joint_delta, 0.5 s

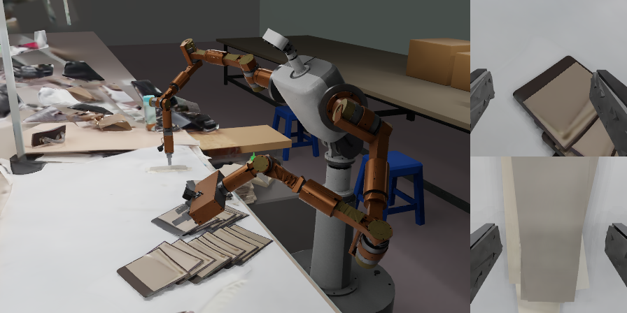R joints 3 5 6 -105 83 64 49, 602 -574 49, -1 0 -100, -19 -98 0, 52. L joints 25 36 -66 -115 -42 60 -38, 792 405 253, 71 -38 -59, -39 -91 13, 47. Base. Head -8 57. Camera 1062 1572 862, -33 -88 -34, -94 35 0

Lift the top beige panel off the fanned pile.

R507495504494504510499501 L503508494501502504506488 B500500500 E500500
